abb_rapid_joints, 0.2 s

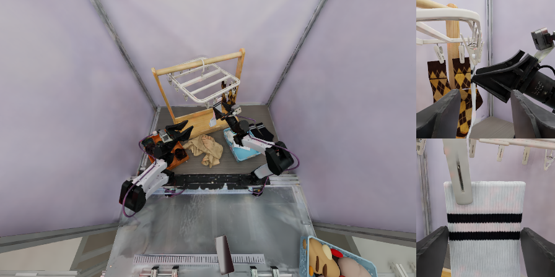R joints 32 84 47 66 -4 -1, 375 -48 383, 69 53 49, 59 -81 5, 64. L joints -23 46 21 70 21 -19, 220 128 404, 47 -60 65, -79 -61 0, 43. Camera -188 4 950, 50 2 -86, -1 -100 -3
T_ROB_R: MoveAbsJ [32.5,83.6,46.9,66.2,-4.1,-1.2], vmax, fine, tool0;
T_ROB_R: g_MoveTo 63.7;
T_ROB_L: MoveAbsJ [-23.3,46.3,20.5,69.6,21.5,-19.1], vmax, fine, tool0;
T_ROB_L: g_MoveTo 43.2;

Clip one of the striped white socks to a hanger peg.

T_ROB_R: MoveAbsJ [32.5,83.7,46.9,66.3,-4.1,-1.2], vmax, fine, tool0;
T_ROB_R: g_MoveTo 77.7;
T_ROB_L: g_MoveTo 43.7;
